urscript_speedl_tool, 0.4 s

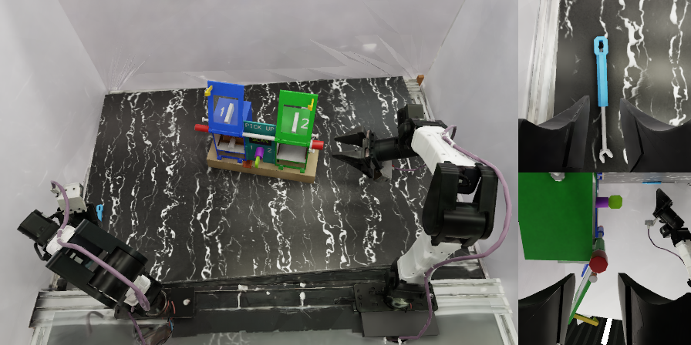R 189 773 529, -84 51 17, -18 3 -98, 47. L -490 915 387, -12 64 76, 99 0 15, 30. Camera 967, -2 86 51, 100 3 0

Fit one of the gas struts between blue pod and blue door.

speedl(in_tool([0.000, 0.000, 0.000, 0.00, 0.00, 0.00]), a=5) # right
rq_move(121) # right
speedl(in_tool([-0.018, -0.009, 0.048, 0.01, -0.01, -0.01]), a=5) # left
rq_move(168) # left
